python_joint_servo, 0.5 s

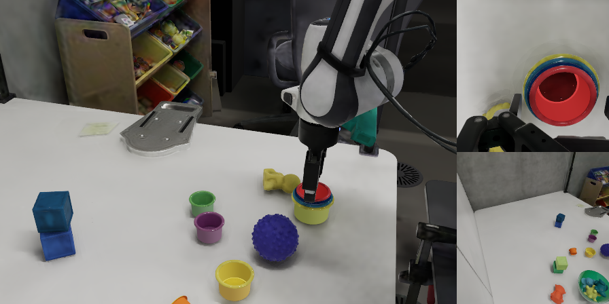R joints -33 38 -1 -132 2 170 -34, 410 -280 65, 0 0 -100, 0 100 0, 87. Camera 355 543 646, 23 -82 -52, -96 -27 0
arm.servo_j([-0.576, 0.662, -0.020, -2.301, 0.028, 2.962, -0.601])
arm.gripper.move(0.087)

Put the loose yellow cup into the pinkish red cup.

arm.servo_j([-0.515, 0.455, -0.013, -2.394, -0.004, 2.848, -0.574])
